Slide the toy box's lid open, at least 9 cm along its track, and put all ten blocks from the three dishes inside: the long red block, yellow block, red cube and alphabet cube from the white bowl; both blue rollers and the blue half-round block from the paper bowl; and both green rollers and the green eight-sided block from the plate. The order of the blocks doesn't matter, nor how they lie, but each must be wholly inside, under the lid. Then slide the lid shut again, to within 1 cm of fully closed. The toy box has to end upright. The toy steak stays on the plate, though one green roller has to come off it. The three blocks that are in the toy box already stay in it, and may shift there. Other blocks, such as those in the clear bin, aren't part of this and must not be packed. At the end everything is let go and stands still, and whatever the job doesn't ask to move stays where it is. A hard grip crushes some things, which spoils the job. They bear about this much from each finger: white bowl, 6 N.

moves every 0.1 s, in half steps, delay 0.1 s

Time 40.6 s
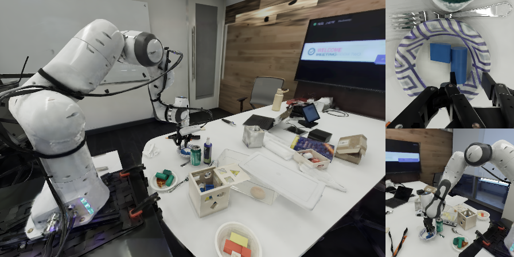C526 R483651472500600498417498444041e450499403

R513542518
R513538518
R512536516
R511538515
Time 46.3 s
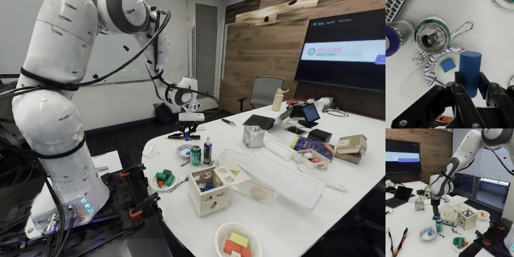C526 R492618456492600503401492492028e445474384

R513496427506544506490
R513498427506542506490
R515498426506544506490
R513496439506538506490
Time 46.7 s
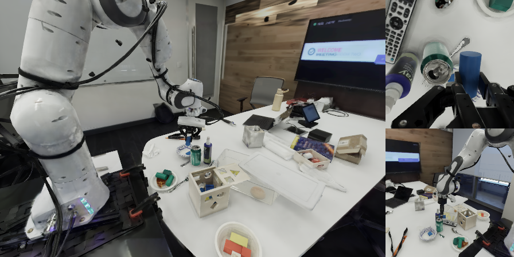C526 R495619444489599507401488513028e446471379

R520496431505540504490
R521496425506544506490
R518496439505538504490
R520498431505542504490
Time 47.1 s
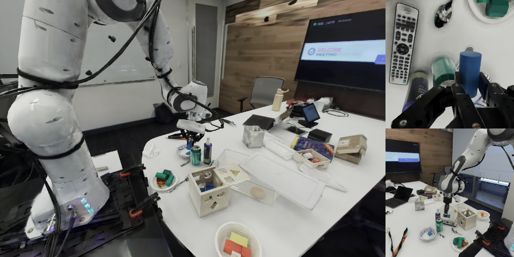C526 R498619434488599510406485530028e447469374

R521498425505544504490
R518498439505538504490
R520496431503540505490
R523496424503544505490
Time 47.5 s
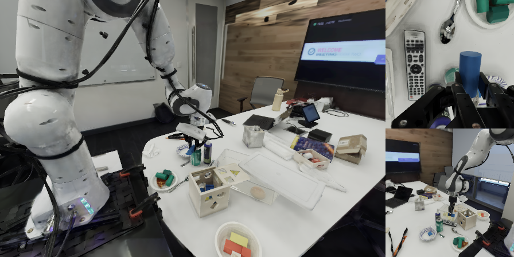C526 R501620423487598513413482547028e448468370

R519496438505538504490
R523498431505540504490
R524498426505544504490
R519498438504538502490
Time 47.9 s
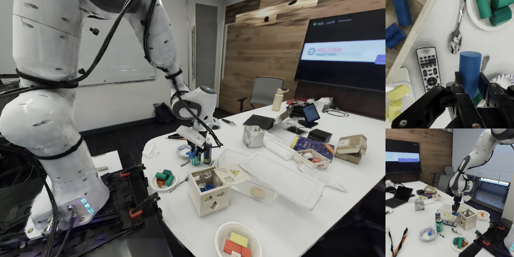C526 R505620413486598517424479562028e449467366

R522498430503540505490
R524498426503544505490
R520496440503538505490
R522496434503538505490
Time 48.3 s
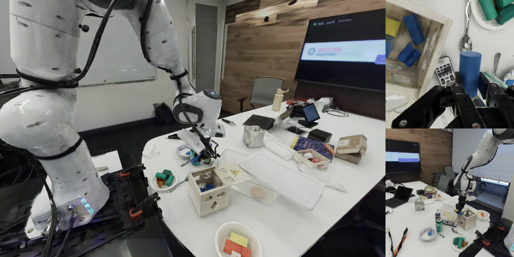C526 R508620403487597520438476575028e450466363

R519496438503538505490
R517496442503538505490
R510496457502528503490
R509496464502524503490
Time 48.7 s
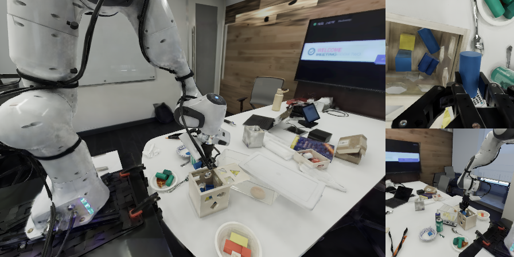C526 R512621394489597522451475583028e450466360

R506496471502522503490
R507496473504522502490
R507496473504520502490
R506496474504518502490
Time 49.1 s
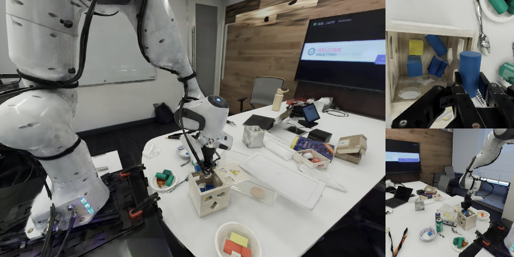C526 R513621390490597524458474587028e451466359

R505496476502516503490
R504496479502516503490
R504496479502516503490
R503496485504514502490
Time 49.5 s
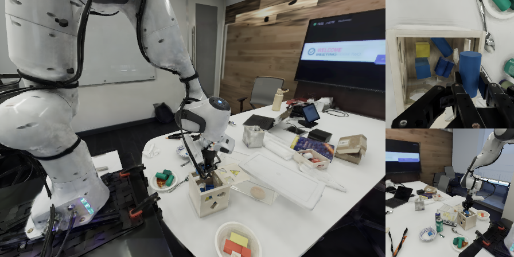C526 R514621386491597524463474589028e451466357

R500496488504512502490
R499496494504508502490
R498496497504506502490
R497494499504506502490
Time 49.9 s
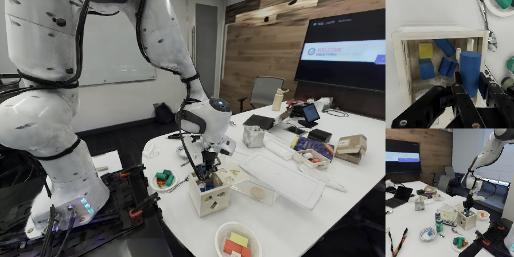C526 R514621385491597524466474590028e451466357

R497494499504504502490
R497496499
R498496501
R497498502
